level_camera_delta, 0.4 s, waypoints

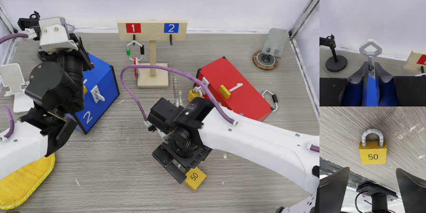R 97 642 168, 1 100 1, 70 -1 71, 77. L -199 429 419, -15 -13 98, 99 -9 14, 10. Camera 720, 2 88 48, 100 -2 0

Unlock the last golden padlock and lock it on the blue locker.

R513508489494496495501 L500501500500500499490
